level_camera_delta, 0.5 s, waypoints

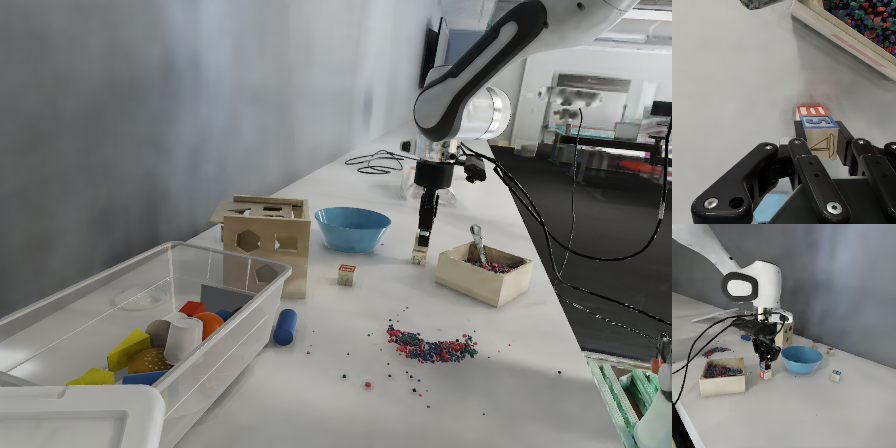R 215 307 924, 0 100 0, -26 0 -97, 30. Camera 363, 3 30 95, 100 -9 0

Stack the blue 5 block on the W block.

R501501501500500500525
